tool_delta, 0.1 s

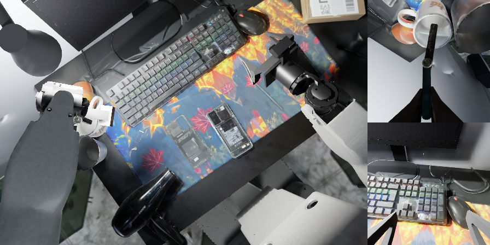R 186 750 247, -60 39 70, 75 -4 66, 89. L -278 675 73, -38 92 4, -12 0 -99, 10. Camera 904, 0 100 7, 100 0 0

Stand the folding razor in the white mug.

R500500500500500500499 L491502497501498501490
